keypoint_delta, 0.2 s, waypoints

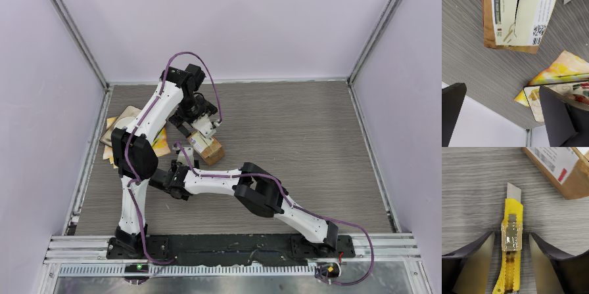R -149 937 433, 5 65 76, 100 -2 -5, 46. L -131 789 586, 15 99 5, -72 15 -68, 87. Camera 956, -3 86 51, 100 3 0

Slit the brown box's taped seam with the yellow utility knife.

R500500500505500500495500500 L500500500500500500500501500
